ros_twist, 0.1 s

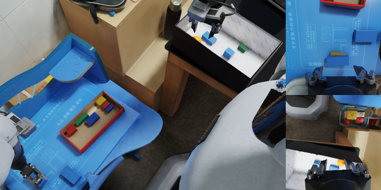R 276 -338 234, 1 -16 -99, 99 12 0, 46. L 482 299 27, -7 17 -98, -100 -5 6, 80. Camera 126 184 912, 24 -33 -91, -81 -58 0

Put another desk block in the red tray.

right_twist: {linear: {x: 0.003, y: -0.016, z: 0.009}, angular: {x: -0.04, y: 0.00, z: -0.11}}
right_gripper: {position: 0.047}
left_twist: {linear: {x: 0.000, y: 0.000, z: 0.000}, angular: {x: 0.00, y: 0.00, z: 0.00}}
left_gripper: {position: 0.081}
